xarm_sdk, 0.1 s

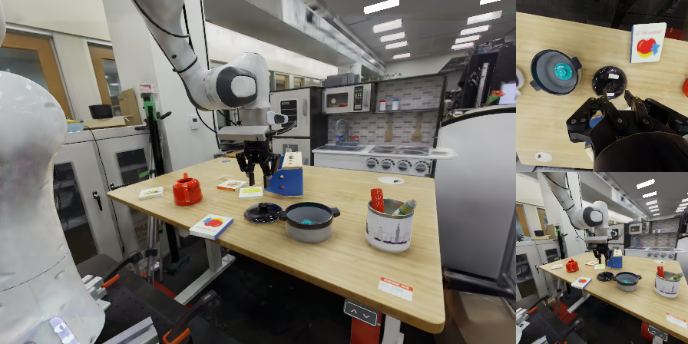R 494 -69 109, -1 2 -100, -10 100 2, 47. Camera -24 -431 331, 79 55 -28, 55 -83 -8
arm.set_servo_cartesian([493.8, -69.4, 108.8, 178.6, -0.3, -174.5])
arm.set_gripper_position(447)

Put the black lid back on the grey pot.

arm.set_servo_cartesian([501.2, -71.5, 100.1, 179.7, -0.2, -175.5])
arm.set_gripper_position(445)
